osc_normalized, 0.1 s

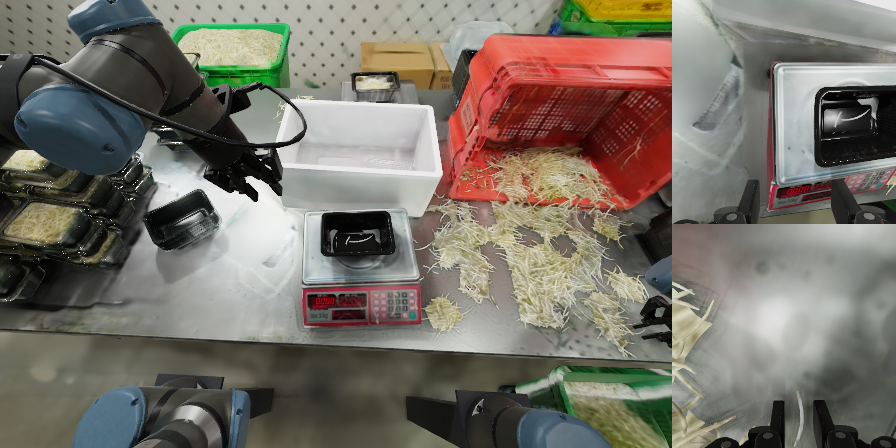R 231 -769 14, 0 0 -100, -94 -34 0, 22. L 395 151 327, 3 -30 -95, 6 -95 31, 50. Camera 78 -9 742, 52 4 -86, 5 -100 -2

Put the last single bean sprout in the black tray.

[-0.003, 0.000, 0.000, 0.000, 0.000, 0.000, 0.86, 0.000, 0.000, 0.000, 0.000, 0.000, 0.000, -0.14]
